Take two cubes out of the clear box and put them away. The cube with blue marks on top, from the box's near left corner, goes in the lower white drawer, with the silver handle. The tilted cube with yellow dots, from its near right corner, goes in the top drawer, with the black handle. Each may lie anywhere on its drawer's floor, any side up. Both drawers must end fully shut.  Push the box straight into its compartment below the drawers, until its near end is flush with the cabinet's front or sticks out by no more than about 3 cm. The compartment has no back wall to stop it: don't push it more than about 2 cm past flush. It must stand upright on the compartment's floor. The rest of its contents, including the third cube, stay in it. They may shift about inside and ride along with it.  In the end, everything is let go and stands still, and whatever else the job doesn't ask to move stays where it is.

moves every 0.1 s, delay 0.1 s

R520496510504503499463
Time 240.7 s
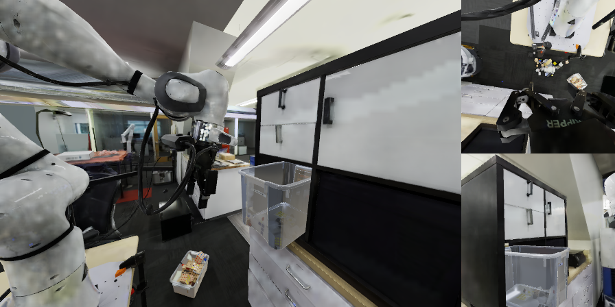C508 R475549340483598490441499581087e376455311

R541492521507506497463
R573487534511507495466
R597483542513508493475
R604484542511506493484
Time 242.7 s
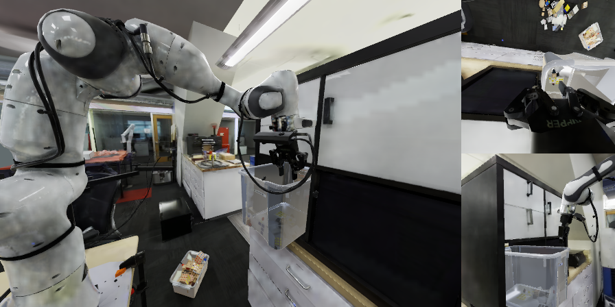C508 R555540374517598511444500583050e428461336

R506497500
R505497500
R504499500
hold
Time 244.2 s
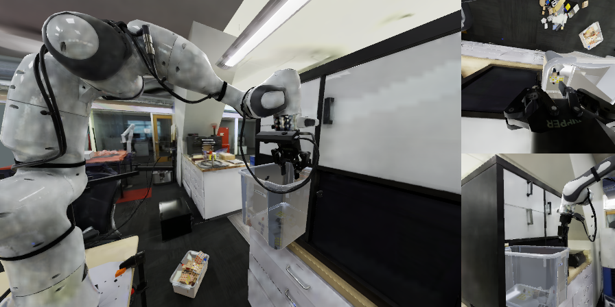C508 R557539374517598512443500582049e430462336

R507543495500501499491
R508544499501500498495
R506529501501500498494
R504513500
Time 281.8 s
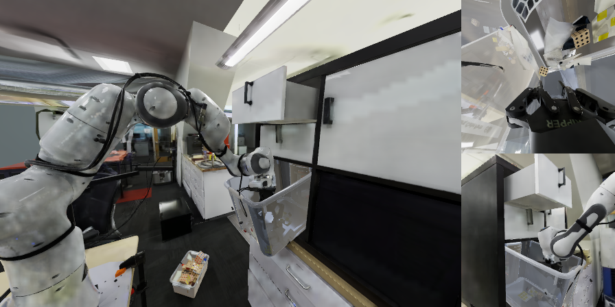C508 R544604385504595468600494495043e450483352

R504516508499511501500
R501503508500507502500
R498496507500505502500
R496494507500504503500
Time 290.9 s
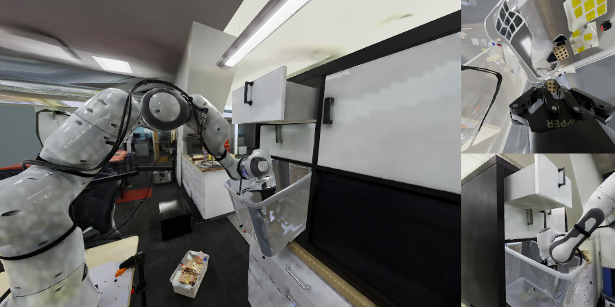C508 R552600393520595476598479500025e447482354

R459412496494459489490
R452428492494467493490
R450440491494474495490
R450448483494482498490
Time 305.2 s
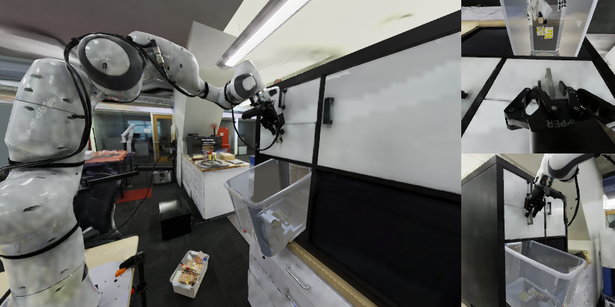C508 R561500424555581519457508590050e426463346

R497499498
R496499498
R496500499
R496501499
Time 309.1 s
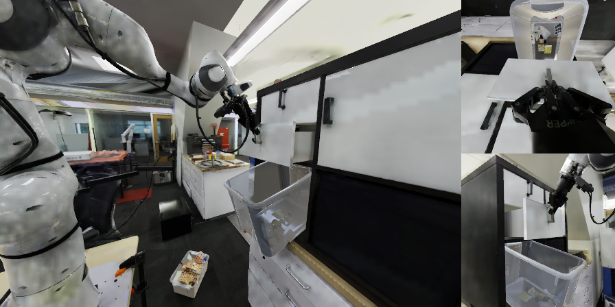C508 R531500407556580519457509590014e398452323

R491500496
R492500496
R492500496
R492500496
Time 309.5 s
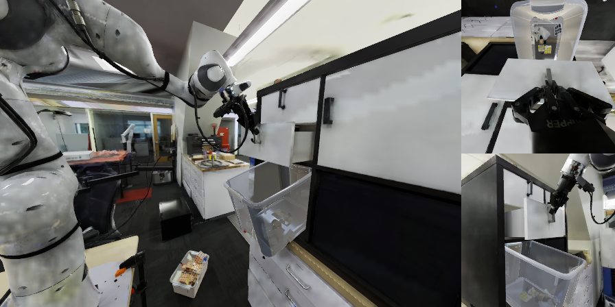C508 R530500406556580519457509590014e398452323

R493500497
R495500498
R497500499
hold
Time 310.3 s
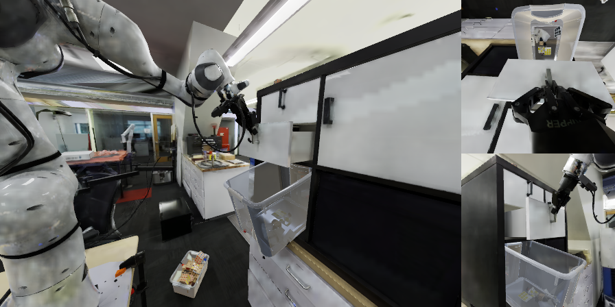C508 R528500405556581519457509590014e396452321

R502500501500500501536
R502500501500500501535
R504498502501500500526
R505498501501500500518
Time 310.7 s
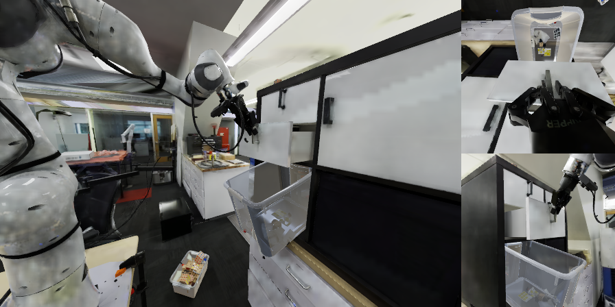C508 R527500405555581518457508590040e396452321

R505498501501500500509
R504499502
R503500503
R503501503
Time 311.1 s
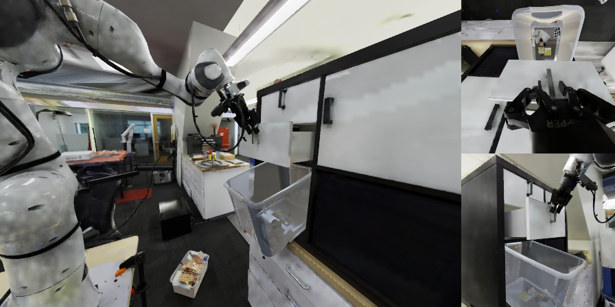C508 R527499405555581519458508590050e396452321

R503501503
R502501503
R502501502
hold
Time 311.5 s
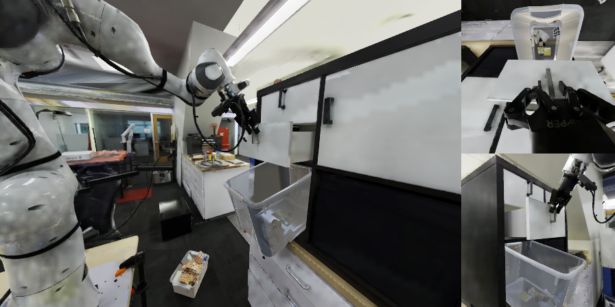C508 R528500405555581519458507590050e396452322

R493482496499500497500
R485463491498501495500
R479442488498504493500
R475428484497507491500
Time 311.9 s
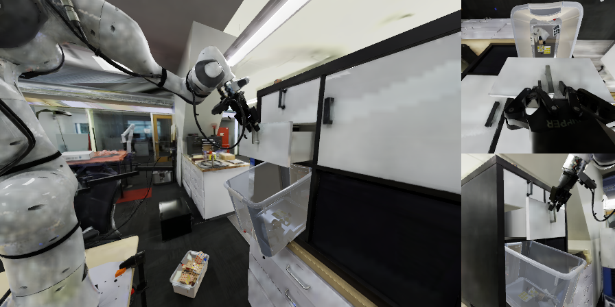C508 R527495406556580519458508590050e396452321

R484421494497512488500
R496420505498516485500
R520422530504514480500
R541425550511511477500
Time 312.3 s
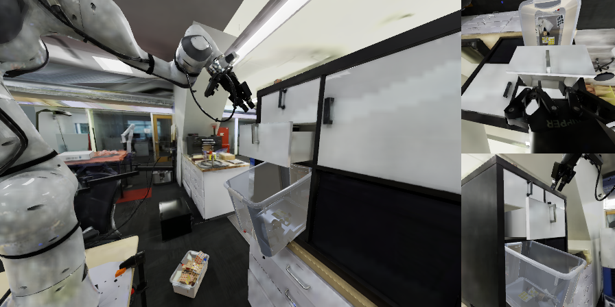C508 R522471407567573514466513593050e392452320

R555433558514507478500
R561440560515505479500
R562443559516503479500
R560441558516501478500
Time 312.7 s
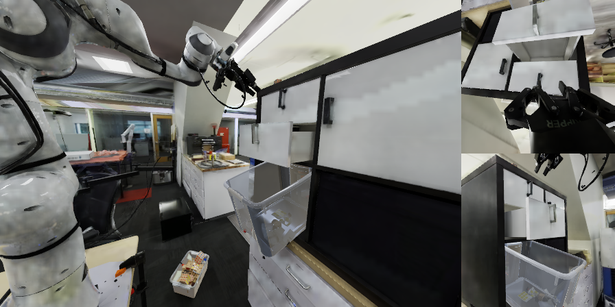C508 R533451423581555519474506596050e401453329

R551451545513500481500
R543461532510500484500
R531472520507500489500
R522479514505500491500
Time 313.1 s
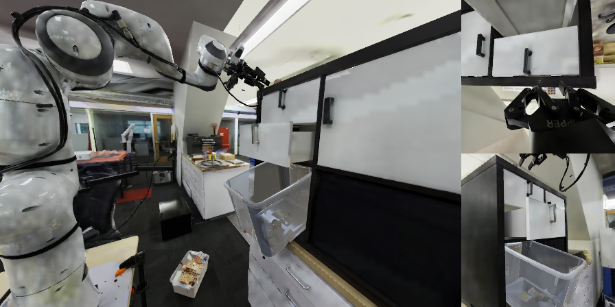C508 R547439436589539525473499596050e413456339

R513484508503500494500
R507488505502501495500
R504490502501501496500
R503492501501501497500
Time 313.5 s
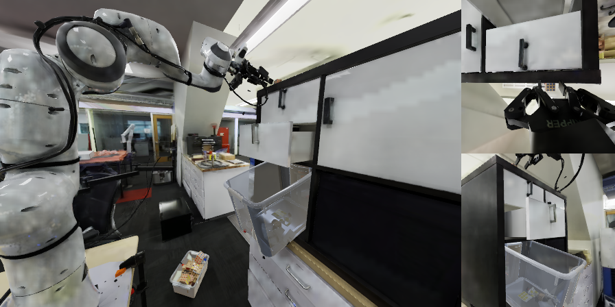C508 R551436438590535526473498596050e417458342

R502494501501501497500
R502495501501501497500
R501496501
R501498501
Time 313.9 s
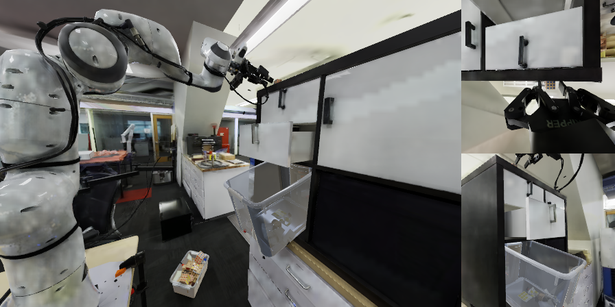C508 R551435438591533525474498596050e417458343

hold
hold
hold
hold
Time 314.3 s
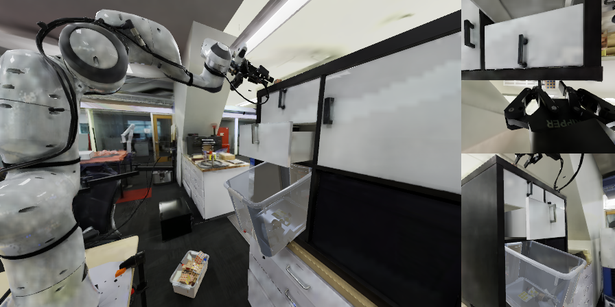C508 R552435439591532525474498597050e418459343

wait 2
R507496504502499499500
R515492509504499497500
R522493512502498495500
R527495514499497493500
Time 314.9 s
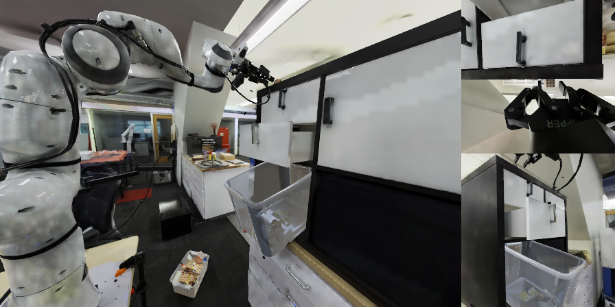C508 R553433440592530527473496596050e419459344

R527498513498497492500
R526499511498498492500
R521498508498499494500
R516496506499499495500
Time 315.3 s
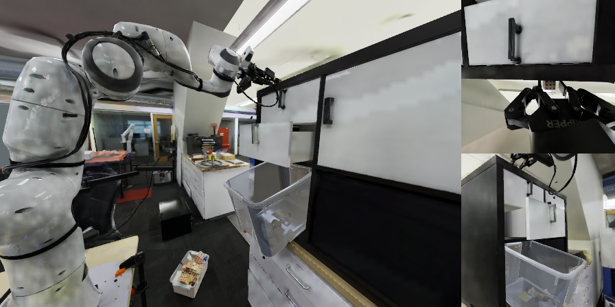C508 R560434443593524529470499595050e425463347

R509495504499500497500
R505495502
R502495501
R501496500
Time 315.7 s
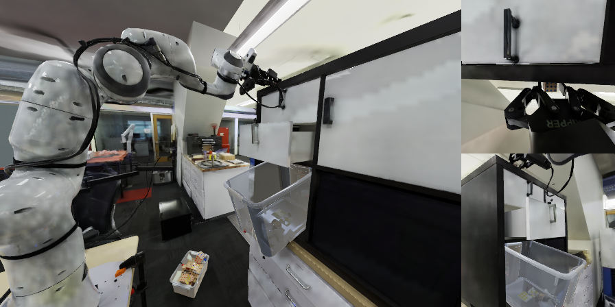C508 R563434444593522530470500595050e428464349

R501497500
R501498500
hold
hold
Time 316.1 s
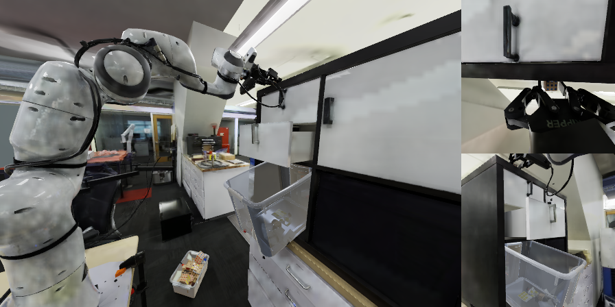C508 R564433444593521529470500595050e428465349

hold
R498500501
hold
hold
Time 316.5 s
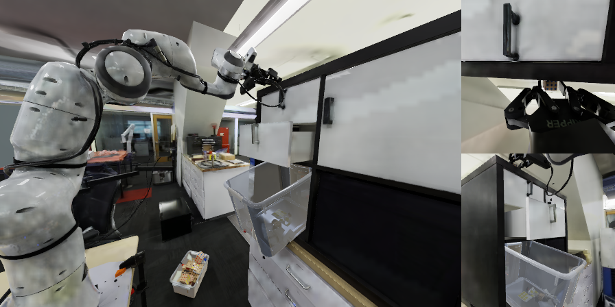C508 R563433444593521529470501595050e428465349

hold
hold
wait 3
R499500499500500500460
R499500499500500500460
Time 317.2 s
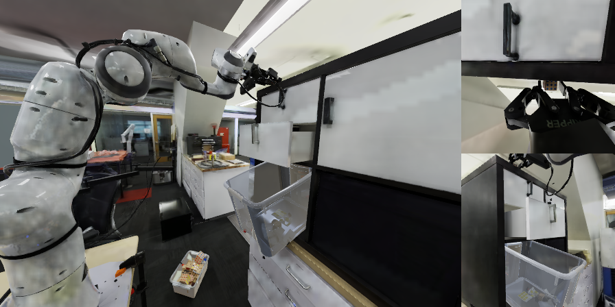C508 R563433444593521529470501595048e428465349

R499500499500500500460
R500500499500500500462
R499500499500500500471
R499500499500500500472
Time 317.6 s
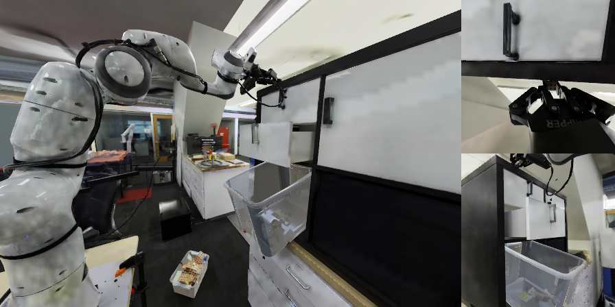C508 R563433444593520529470501595027e428465349

R499501500500500500472
R499501500500500500472
R499501499
R499501500
R499501500
R499501499
R490482492502501501490
R481463485504502503490
R467456475506504509490
R455456470507505516490
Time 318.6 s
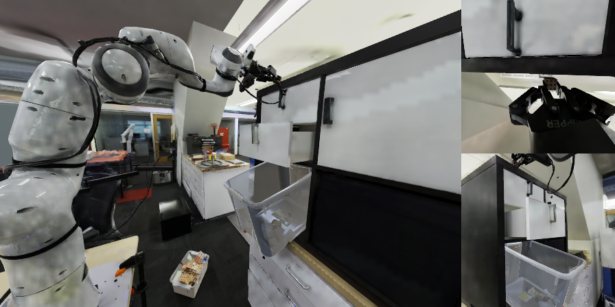C508 R561428442594521528472499596027e426464348

R455494473502505524490
R461530478497504530490
R476564487492501532490
R490583494490499531490
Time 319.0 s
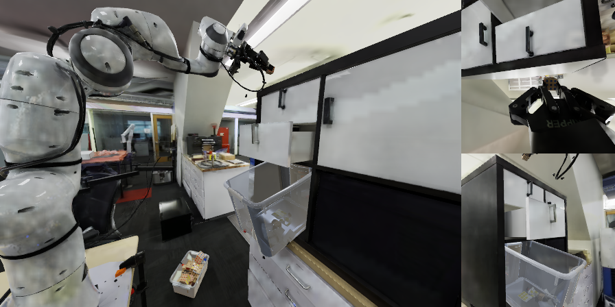C508 R548425431588542521481492598027e420460345

R498588497490497529490
R501587499491495528490
R503584499494494527490
R505581499496493527490
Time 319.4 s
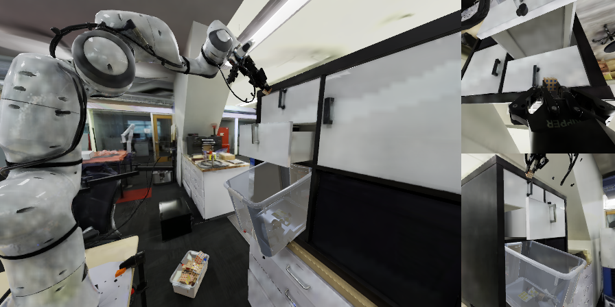C508 R546454428569571514482498598027e422461345

R506576498498494525490
R508571498500495524490
R509572498503496524490
R509574497504498525490
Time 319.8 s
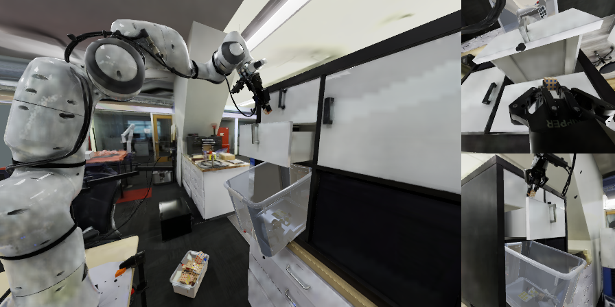C508 R547475426550585513480497598027e427463347

R511576494506501525490
R513577491507503525490
R514567490508506522490
R513557490509508519490
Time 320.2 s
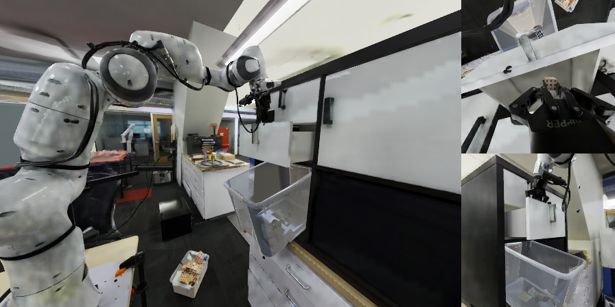C508 R549499422528595515485489598027e434468347

R510547491508509517490
R506541491508509516490
R503536493507509515490
R502532494507509514490
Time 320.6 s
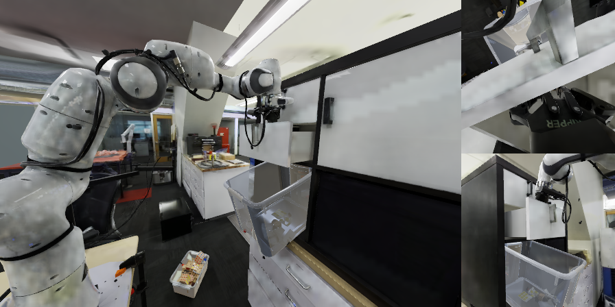C508 R552515416513598517494483598027e441472346

R502518499506506509490
R503504505505503504490
R502496507504502501490
R502495508504501500490
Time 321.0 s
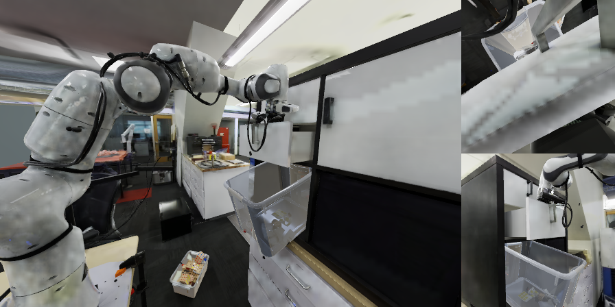C508 R553521414507598519500481598027e443473346

R503495507503501500490
R504495506503502500490
R504495505503502500490
R505495505503502500490
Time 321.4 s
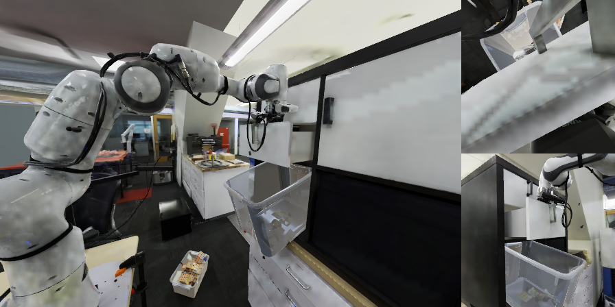C508 R552521415507598519499481598027e443473346

R505495505503502500490
R505495505503502500490
R504497504503502500490
R504499503
R504501502
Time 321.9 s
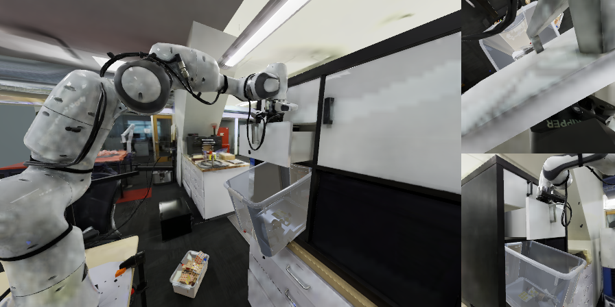C508 R552519416507598520500480598027e443474346

R504501502
R503502503
R502501503
R500500502
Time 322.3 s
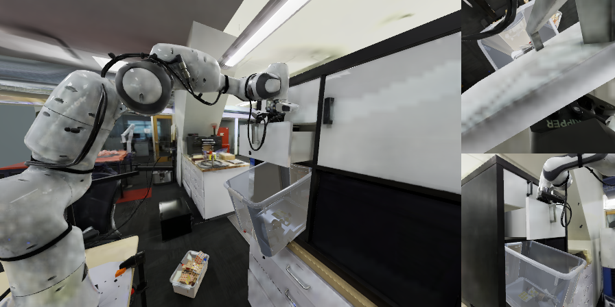C508 R553519416507597522501478598027e444474345

hold
hold
hold
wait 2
R499500499500499500517
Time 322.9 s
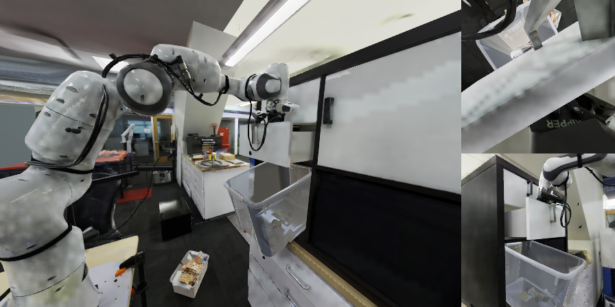C508 R554519416507597522501478597027e444474346

R499500499500499500516
R499500499500499500516
R499500499500499500510
hold
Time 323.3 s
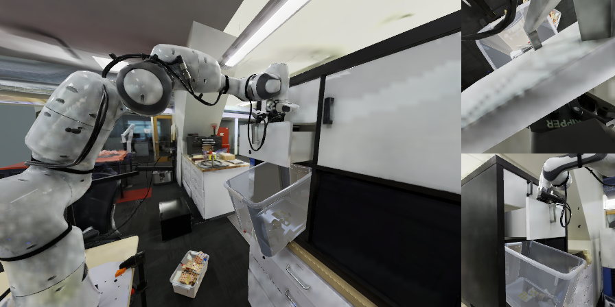C508 R554519416507597522501478597043e444474346

hold
hold
hold
hold
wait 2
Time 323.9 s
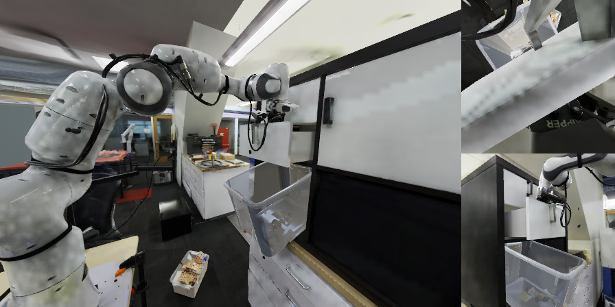C508 R554519416507597522501478597043e444474346

hold
R506480497501498493500
R512460496502496485500
R513442491502493478500
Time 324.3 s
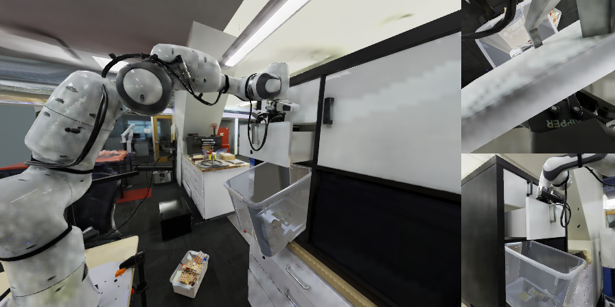C508 R555517417510597524498476597043e443473345

R509434485500492475500
R498436473495490474500
R488441465491488474500
R475448455489487475500
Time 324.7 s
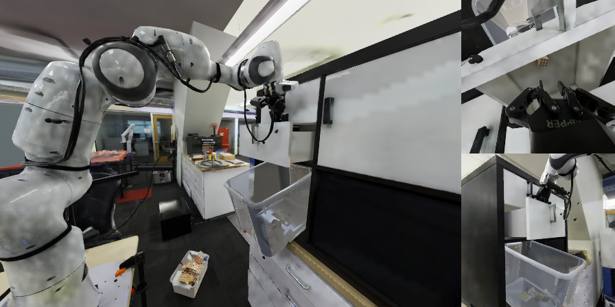C508 R560496414532590529483475595043e435466341

R465454448488487477500
R457465448490489481500
R452475451493491485500
R450493453495494488500
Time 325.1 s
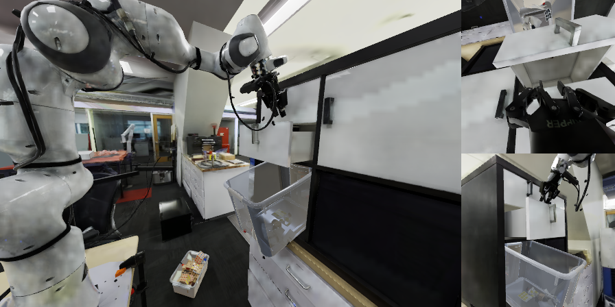C508 R553479403548583528467488594043e417457334

R450507455498495491500
R456529462500497494500
R462545467502498497500
R475548478502500498500
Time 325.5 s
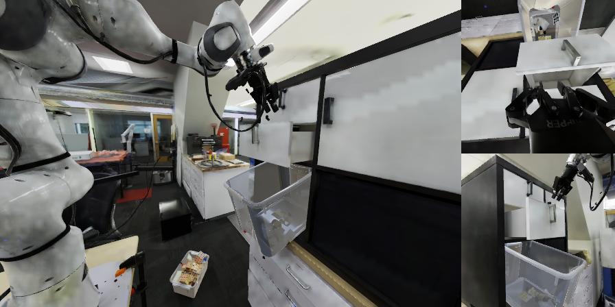C508 R540481390554579529461492592043e398452326

R486545486
R495544493502501499500
R501545497502501500500
R510529505500500499500
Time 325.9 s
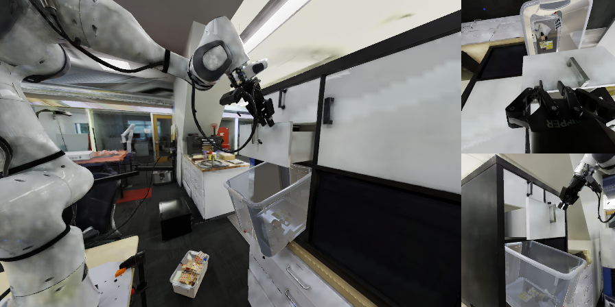C508 R538493386555578530463491592043e392452324

R519511514
R524501520498499499500
R527499522497499501500
R536501527497499501500
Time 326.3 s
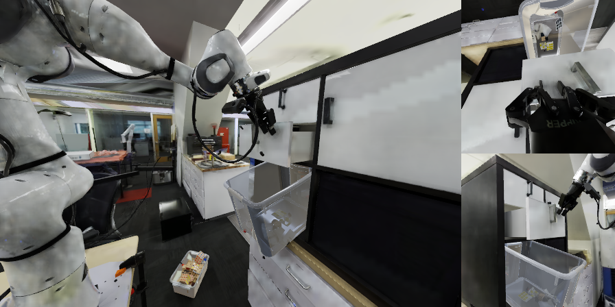C508 R540499388554578530463491592043e395452325

R544503532498500502500
R558503542
R570504550499500502500
R574503550
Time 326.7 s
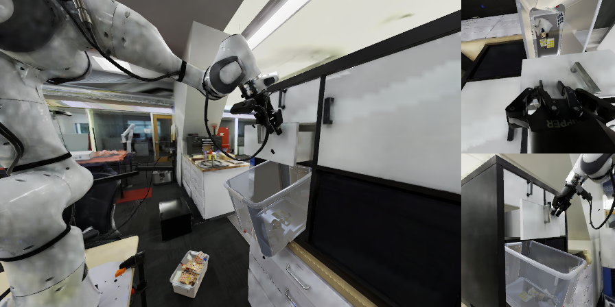C508 R549499393554579529462492592043e405453328

R576503546
R562501536
R549500526
R534496517499502499500
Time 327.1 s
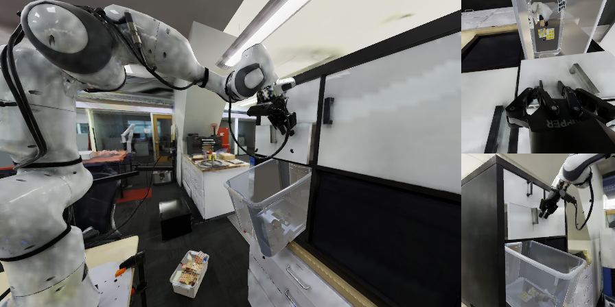C508 R565500403552580530461492592043e422458335

R523493511
R517491508500503499500
R515489507500502498500
R513491507
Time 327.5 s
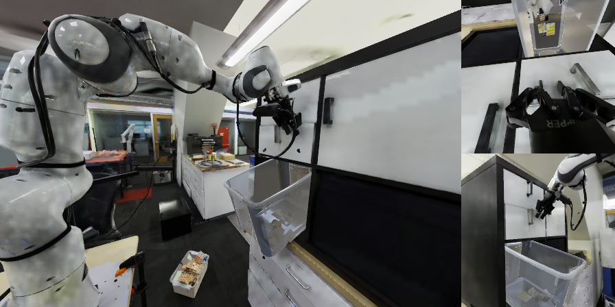C508 R570500405553579530461491592043e428461337

R512493506
R511495506
R511496506
R511497506
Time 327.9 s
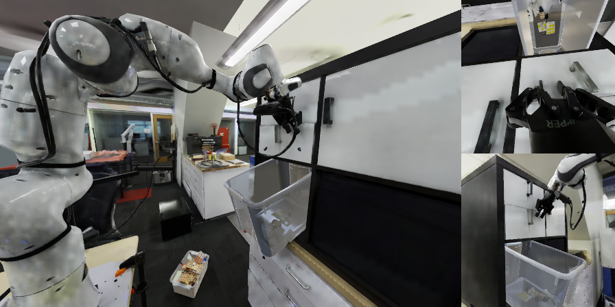C508 R571498405553579530461491592043e428461337

R510497505
R508497505
R506497504
R505498503
